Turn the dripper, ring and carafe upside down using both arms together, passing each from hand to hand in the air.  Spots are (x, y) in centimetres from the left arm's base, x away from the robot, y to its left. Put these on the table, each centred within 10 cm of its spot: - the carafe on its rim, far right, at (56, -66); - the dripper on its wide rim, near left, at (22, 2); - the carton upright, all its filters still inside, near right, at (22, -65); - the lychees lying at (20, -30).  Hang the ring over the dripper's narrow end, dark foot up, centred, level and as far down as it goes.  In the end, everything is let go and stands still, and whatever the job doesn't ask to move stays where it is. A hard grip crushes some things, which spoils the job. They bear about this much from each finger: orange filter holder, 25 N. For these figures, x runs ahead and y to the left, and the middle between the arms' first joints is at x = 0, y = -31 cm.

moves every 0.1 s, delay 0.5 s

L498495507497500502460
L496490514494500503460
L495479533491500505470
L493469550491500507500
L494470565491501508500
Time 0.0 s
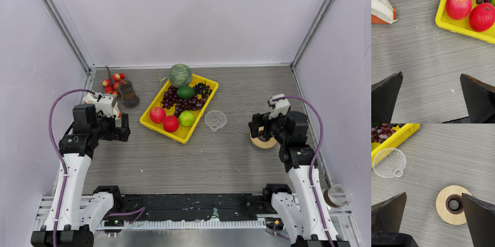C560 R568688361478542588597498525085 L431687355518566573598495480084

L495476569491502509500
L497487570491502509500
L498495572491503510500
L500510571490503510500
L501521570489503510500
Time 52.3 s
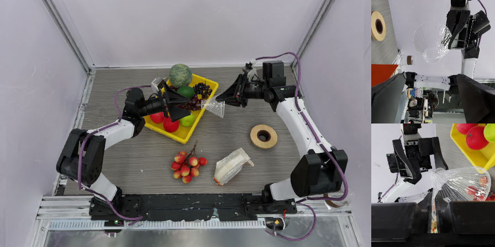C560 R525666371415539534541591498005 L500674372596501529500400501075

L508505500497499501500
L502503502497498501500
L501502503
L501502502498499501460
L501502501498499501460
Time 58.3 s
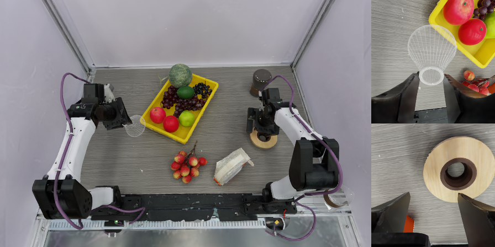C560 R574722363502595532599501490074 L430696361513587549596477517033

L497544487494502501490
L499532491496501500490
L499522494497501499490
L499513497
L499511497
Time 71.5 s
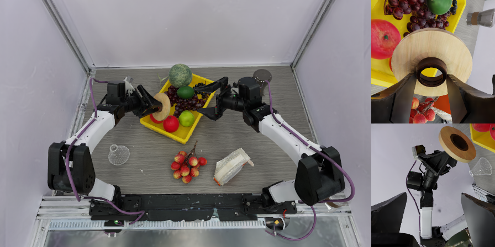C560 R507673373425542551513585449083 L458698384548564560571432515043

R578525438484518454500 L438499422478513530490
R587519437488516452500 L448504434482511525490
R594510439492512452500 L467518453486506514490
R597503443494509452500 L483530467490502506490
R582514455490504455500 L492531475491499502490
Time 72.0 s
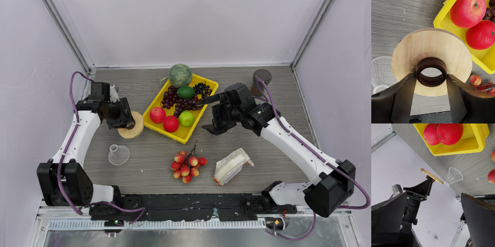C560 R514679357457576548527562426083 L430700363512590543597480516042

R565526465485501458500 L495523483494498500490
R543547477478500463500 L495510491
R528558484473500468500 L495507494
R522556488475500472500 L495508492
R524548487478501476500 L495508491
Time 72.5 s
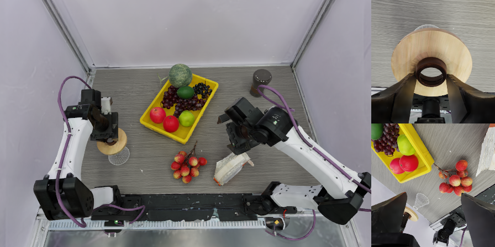C560 R536677337498588547543544421083 L420704348498596529600500508042

R524528486485501484500 L496507491
R522514487490502489500 L498504493
R520510487491501491500 L500502496
R520510487492501491500 L500501498
R520510487492501491500
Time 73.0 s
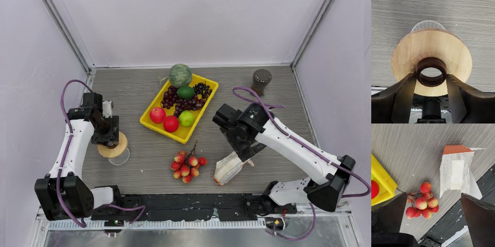C560 R541693334526593527552510415083 L419705348497596529600500509042

R520510488492501491500
R518508488492501492500
R514504490494501493500
R510502492495500495500
R506501494497500497500
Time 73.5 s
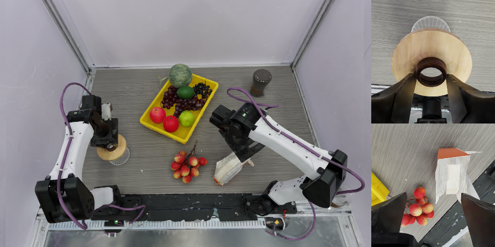C560 R542695334528593525552507415083 L418706347497596528600500510042

R503501497
hold
hold
hold
hold
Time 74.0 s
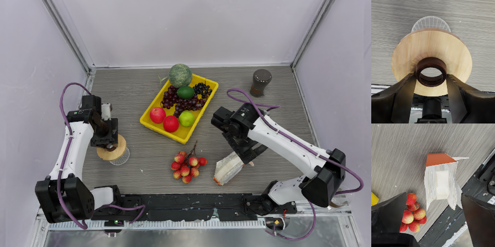C560 R546697332534592519551498414083 L418706347497596528600500510042

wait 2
R496515506503498503500
R493529511505497505500
R496542511505497505500
R496543514506497506500
R500537510505498504500
R503531507503499502500
R500517507504499503500
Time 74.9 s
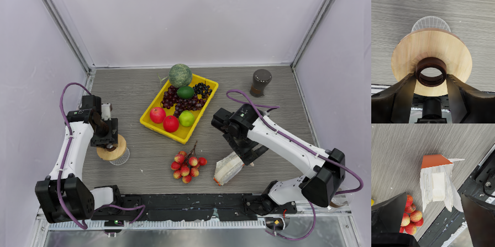C560 R548701330536592516552495415083 L418706347497596528600500510042

R497506508504500503500
R494499509505499504500
R494497508505499503500
R495497507504499503494
R495497507504500503494
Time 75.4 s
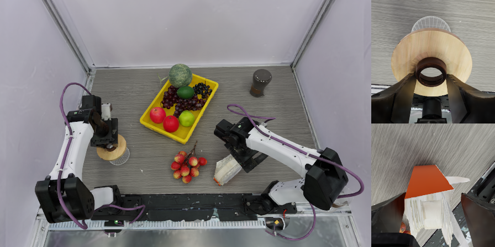C560 R552717329537592514553492415083 L418706347497596528600500510042

R496498506504500502487
R497498505503500501487
R499499503502500500487
R500499502501500500487
R500499502501500500487
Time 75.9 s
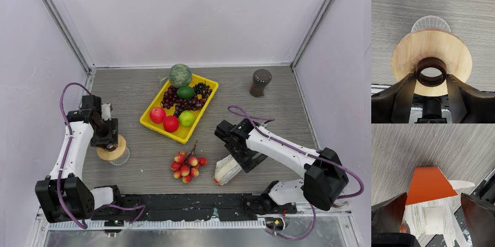C560 R551717330535592516553495415079 L418706346497596528600500510042

R500499501501500500487
R501499501501500499494
R501499501500500499494
R501499501500500499494
R501499501500500499504
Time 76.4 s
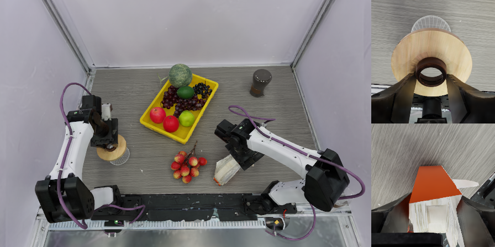C560 R550717331534592518553497415064 L418706346497596528600500510042

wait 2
R503484496497496498500 L498509509503500501490
R506468492493493497500 L497518519506500503490
R505459501491483501500 L497524519506500503490
R504459510489476505500 L497524519506500502490
R510476519489471508500 L498519516506500502490
R511490524490467510500 L499523510504500501490
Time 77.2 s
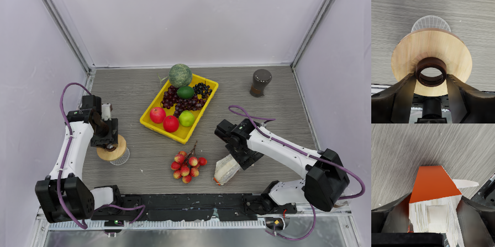C560 R550717331534592518553497415064 L418706346497596528600500510042

R515500527493464509500 L501526502
R515501532497462510500 L502523498498500500490
R518500537501461509500 L502509504
R523499540504461508500 L502507505
R529498543507461505500 L501507505502500500490
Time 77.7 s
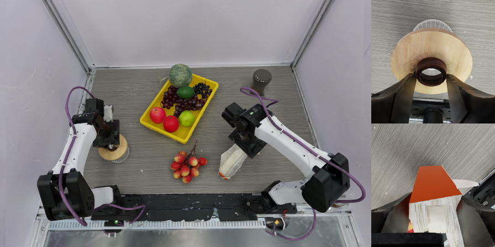C560 R555704338528594518569493428064 L417714350495595532599502511043

R534497545510461503500 L501508504
R538497547514464501500 L501508504501500500522
R541497548517468499500 L501507504501500500522
R531512541515477499500 L501506504501500500521
R520527532512484500500 L501502505
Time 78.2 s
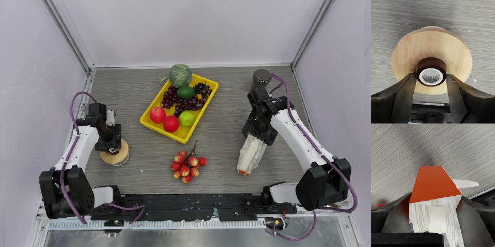C560 R569704348516596522589495455064 L417719348495596528599502511043

R504537518506490503500 L501499507503501500500
R495535510503494505500 L501499506
R493522509504496505500 L501500504
R493514510505497505500
R493510509505497505500
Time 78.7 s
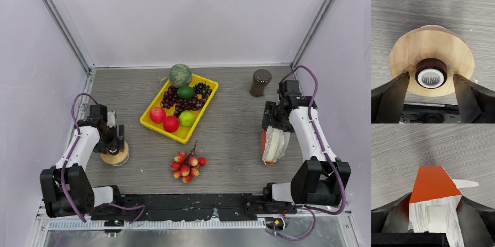C560 R587706359514592535597494478064 L417721347495596527599502510064

R493508508504497505500
R493506508504498505521
R493504509504498505521
R493504509504498505517
R493504508504498505500
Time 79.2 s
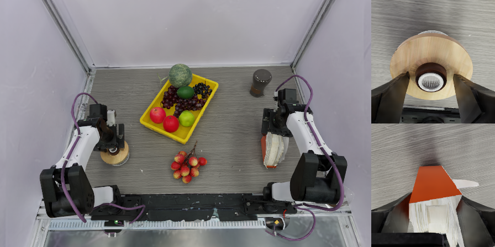C560 R587716358513593533598493482064 L417721349495595530599502511064

R493504508504498505500
R494503506503498504500
R495502504502498503500
R497501503
R498501501
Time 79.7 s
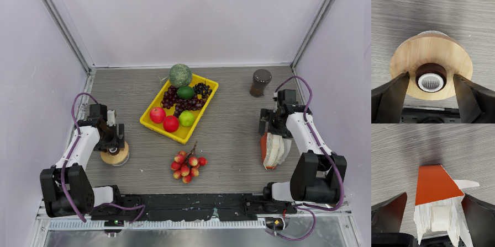C560 R587716358512593534598494482083 L417721349495595529599502510064

hold
hold
hold
hold
R499491490496500500500 L501488490496499500500
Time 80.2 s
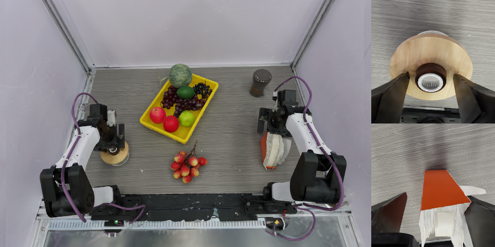C560 R585717360508592538599498484083 L417721349495595529599502510064

R498481482492500501500 L502476481492499500500
R498461479494501501500 L502453479494500500500
R498441482499501500500 L501431485500499500500
R498432484508501499500 L501421488509499501500
R498431482513500498500 L501422486513499501500
R498443482513500498500 L501439486513499501500
R499454486512500499500 L501452490512499501500
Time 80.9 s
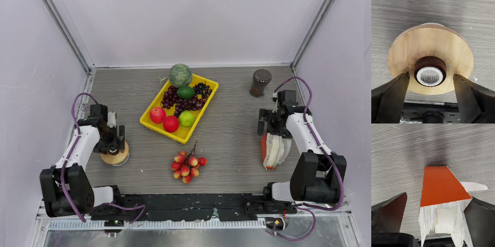C560 R585715357507594532599498484083 L418718345496597523600502509064

R499471492507500499500 L500472494507499501500
R500483494503501500500 L500483497504499500500
R500488497 L500489499503499500500
R500489498 L499489500503499500500
R500488499 L499489501503499500500
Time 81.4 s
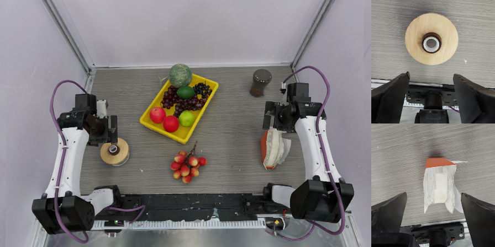C560 R584693354509588547599498484083 L418693344494592539600502510064

R500488499 L499489501503499500500
R500490500 L499490502504499500500
R500494499 L500493501503499500500
R500497498 L500496500
R500498498 L500498501
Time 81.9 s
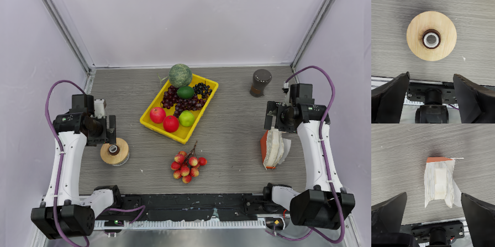C560 R584692353509587548599499484083 L418691342495592539600502509064

hold
hold
hold
hold
hold
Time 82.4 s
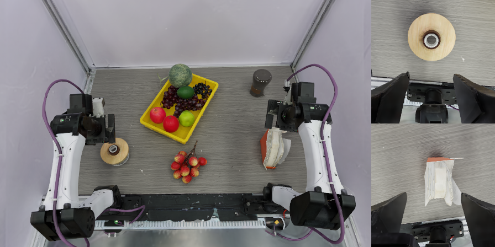C560 R584690353509587549599499484083 L418688343494590542600502510064

hold
hold
hold
hold
hold
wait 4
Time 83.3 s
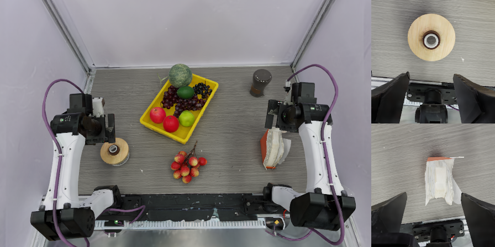C560 R584689352509587549599499483083 L418688343494591542599502510064

hold
